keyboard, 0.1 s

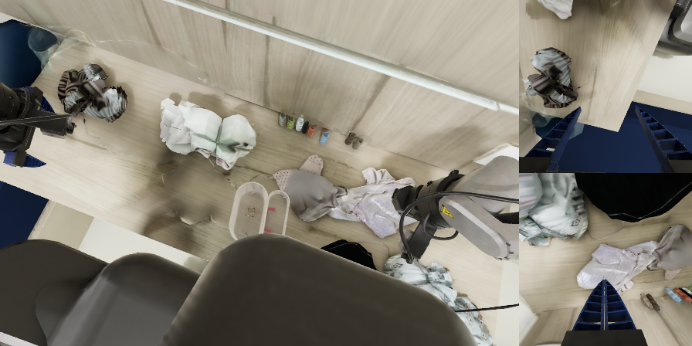R 329 806 125, -3 100 5, -90 -5 43, 0. L -474 738 274, 0 100 -1, -9 -1 -100, 101. Camera 906, 0 97 26, 100 0 0

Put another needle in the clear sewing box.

R> a15 r1 e2 x1
